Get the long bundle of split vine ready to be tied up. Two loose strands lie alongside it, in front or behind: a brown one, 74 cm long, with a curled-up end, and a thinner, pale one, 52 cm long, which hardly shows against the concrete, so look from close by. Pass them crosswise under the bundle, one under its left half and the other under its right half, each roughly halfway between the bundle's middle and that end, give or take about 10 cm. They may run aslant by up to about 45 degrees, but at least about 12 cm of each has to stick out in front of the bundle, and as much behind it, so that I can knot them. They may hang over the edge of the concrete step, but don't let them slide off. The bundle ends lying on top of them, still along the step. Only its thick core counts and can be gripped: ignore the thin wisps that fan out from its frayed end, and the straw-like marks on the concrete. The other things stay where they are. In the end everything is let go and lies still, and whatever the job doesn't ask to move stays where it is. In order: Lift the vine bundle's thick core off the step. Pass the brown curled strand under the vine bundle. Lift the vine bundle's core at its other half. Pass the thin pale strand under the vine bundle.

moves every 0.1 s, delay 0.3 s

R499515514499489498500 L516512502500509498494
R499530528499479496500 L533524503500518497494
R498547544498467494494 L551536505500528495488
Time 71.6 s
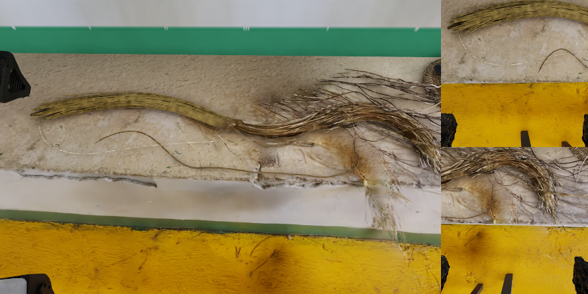C556 R587584318501588547600503493094 L408583333504588548600501490094

R496553554499459492494 L564534508503534492491
R495552560501454491494 L569532510505537490487
R493551562503451491500 L572532512506539488491
R492551562504449492495 L573533512506540487487
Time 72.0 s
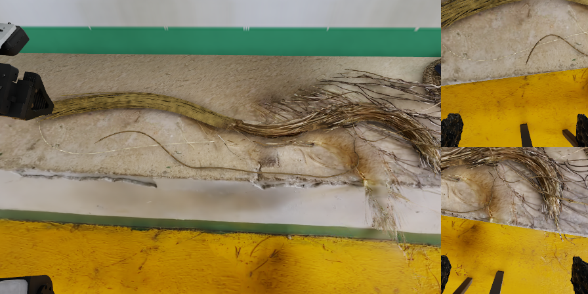C556 R587595325496591541599500510090 L416594333512591540597498475083

R492552560504449492500 L574536513505540487491
R492550560504448492495 L575540513504541487487
R491545562505448492500 L576540511503541486491
R491543561505449493495 L576539510503541486487
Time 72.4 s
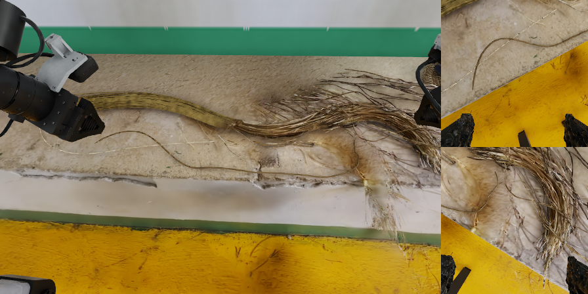C556 R588616342486594532586496552084 L436608334532589531581491442066

R491544555503450494500 L576538508503541485491
R491540544501456495500 L575539506502541485487
R490536534500461496500 L575537505502541484491
R489522512497473498500 L574531507503540484487
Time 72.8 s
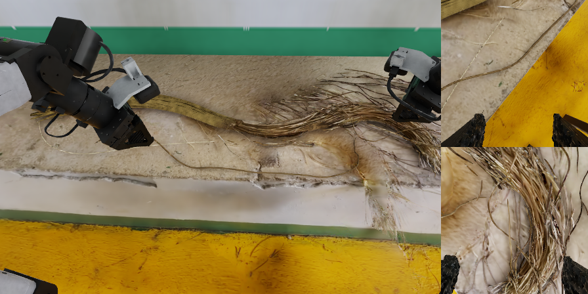C556 R587633361481595523552490585078 L457624338548587513552484416050

R490510498496482500500 L573527507503540483491
R491503489495490501500 L563521503502535484491
R493501489495494502500 L553518498500530486495
R493502490495496502500 L533507493499520489500
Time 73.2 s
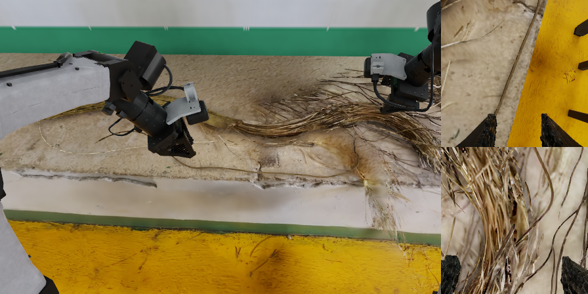C556 R587644375479596521521484596077 L477641340555583490515479403033

R493502490495497502500 L518498489497513492500
R494503492496497502500 L508494486495508494500
R494504494496498502500 L506493487494505495500
R495504496497499502500 L505494487493504496500
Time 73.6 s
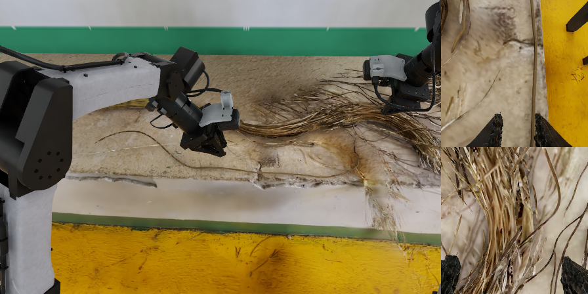C556 R587644374479596519516484597077 L492649344558579480488484402026

R496502498 L505495487493503497500
R498501499 L504497489493502498500
L503499490494502499500
L502501493496501499500
